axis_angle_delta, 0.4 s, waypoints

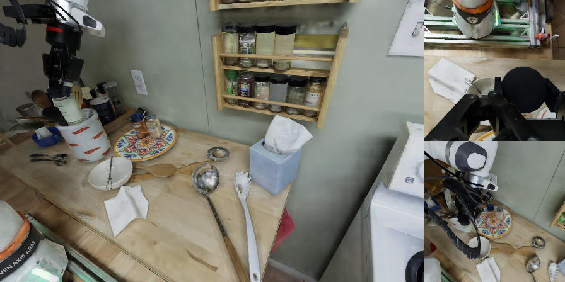R 288 94 337, -54 0 -84, -1 100 1, 49. Camera 32 -528 525, 68 43 -59, 48 -87 -8

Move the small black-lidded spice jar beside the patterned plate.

position: 7.0 -5.4 -5.5; rotation: 0.01 0.06 -1.00 32.5; gripper: 0.9
